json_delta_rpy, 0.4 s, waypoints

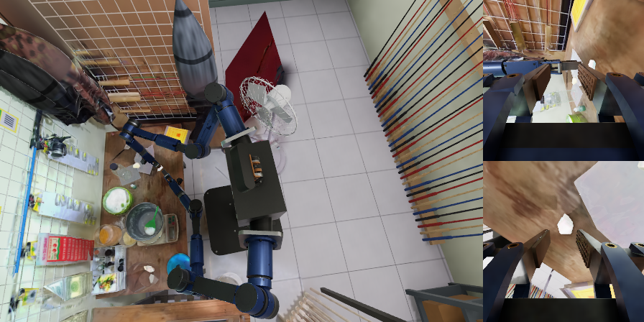R 454 -345 65, -15 12 -98, 53 -83 -18, 39. L 388 -248 133, 46 -85 -26, -17 21 -96, 40. Camera 47 254 1516, -7 -34 -94, -98 19 0

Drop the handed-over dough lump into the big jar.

{"right": {"position": {"x": 0.0, "y": 3.0, "z": -35.1}, "rotation": {"roll": -0.3, "pitch": -0.5, "yaw": -1.0}, "grip": 0.53}, "left": {"position": {"x": 0.1, "y": 1.6, "z": -2.0}, "rotation": {"roll": 0.0, "pitch": -0.2, "yaw": -0.3}, "grip": 0.52}}
